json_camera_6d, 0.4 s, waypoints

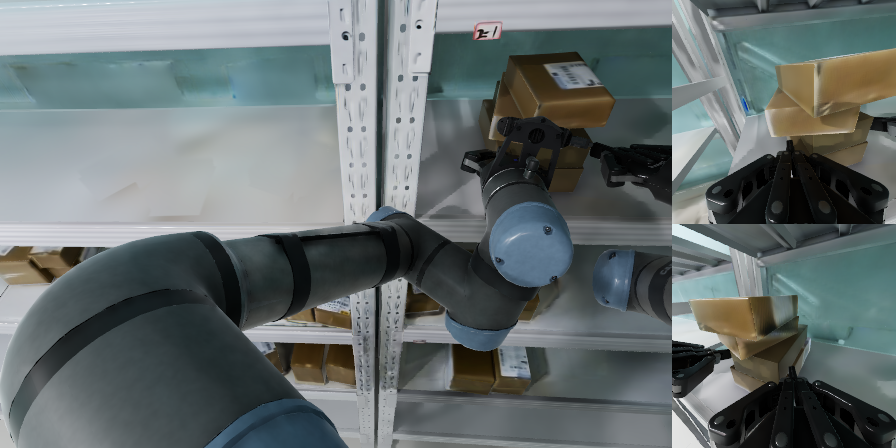R 418 -116 672, -36 -44 82, 92 -31 23, 0. L 267 -114 687, 23 -45 86, 96 24 -13, 0. Camera 514, -6 -69 -73
{"right": {"position": [0.418, -0.116, 0.672], "rotation": [-0.153, -0.840, -0.520, 0.921, -0.311, 0.233], "gripper": 0.000}, "left": {"position": [0.267, -0.114, 0.687], "rotation": [0.149, -0.859, -0.490, 0.961, 0.243, -0.133], "gripper": 0.000}}

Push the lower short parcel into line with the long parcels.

{"right": {"position": [0.415, -0.105, 0.646], "rotation": [-0.122, -0.839, -0.530, 0.945, -0.261, 0.195], "gripper": 0.000}, "left": {"position": [0.226, -0.120, 0.687], "rotation": [0.081, -0.878, -0.471, 0.979, 0.158, -0.126], "gripper": 0.000}}
